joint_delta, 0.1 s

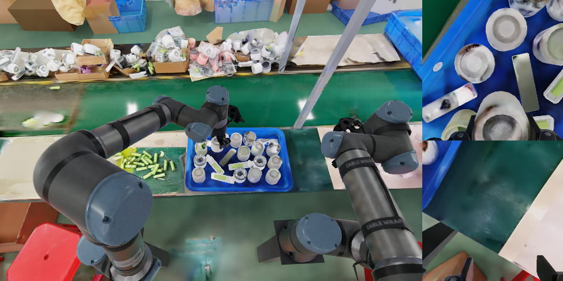R joints -100 -64 -133 -73 90 -41, 260 -532 173, 0 0 -100, 51 -86 0, 71. L joints -122 -106 -104 -60 90 22, 405 -56 115, 0 0 -100, -81 -59 0, 56. Camera -98 -22 975, 51 -1 -86, -5 -100 -2

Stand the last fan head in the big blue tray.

R500500500500500500501 L499482485530500499483
